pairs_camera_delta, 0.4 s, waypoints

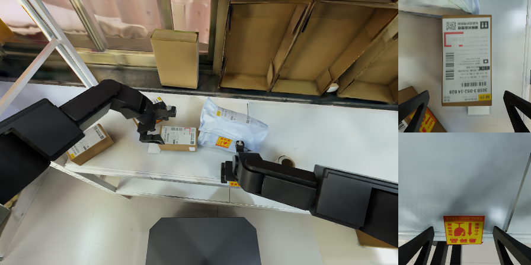R 134 167 641, 0 49 87, 100 5 -3, 76. L -130 -8 646, 41 47 78, -6 87 -49, 99. Base. Camera 651, 0 -50 -87

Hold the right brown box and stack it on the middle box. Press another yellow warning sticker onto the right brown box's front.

R: position x=+0 y=+0 z=+0 rotation rx=-0.1 ry=+0.3 rz=+0.3 grip=-5 | L: position x=+0 y=+2 z=+3 rotation rx=-0.1 ry=-0.2 rz=+0.0 grip=+1 | base forward=+0 left=+0 turn_left=+0.0
